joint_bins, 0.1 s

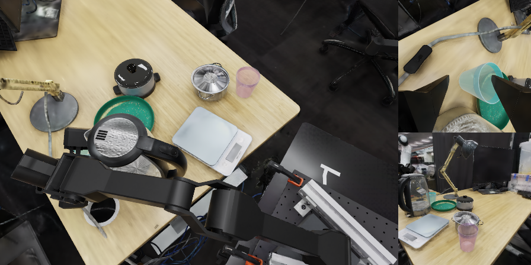R joints 37 149 133 -38 26 -22, 549 317 84, 69 -3 -73, 55 -63 55, 67. Camera 169 228 698, 35 -29 -89, -64 -77 0

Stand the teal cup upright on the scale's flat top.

128 128 128 128 128 127 200
